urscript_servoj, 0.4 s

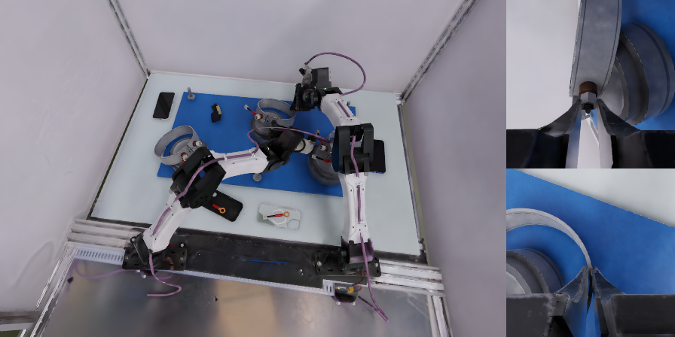R joints 7 145 124 -27 -21 6, 601 -155 60, 58 44 -69, 29 -90 -33, 5. L joints -53 136 99 5 -40 67, 465 -75 108, 91 -11 -40, -40 3 -92, 15. Camera -149 -25 937, 47 3 -88, 3 -100 -1
servoj([0.1227, 2.5228, 2.1642, -0.4681, -0.3670, 0.1070]) # right
rq_move(241) # right
servoj([-0.9244, 2.3759, 1.7225, 0.0806, -0.7032, 1.1616]) # left
rq_move(210) # left

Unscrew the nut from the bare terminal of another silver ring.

servoj([0.1227, 2.5228, 2.1649, -0.4667, -0.3670, 0.1040]) # right
rq_move(255) # right
servoj([-0.9168, 2.3595, 1.7390, 0.0513, -0.6841, 0.9095]) # left
rq_move(255) # left
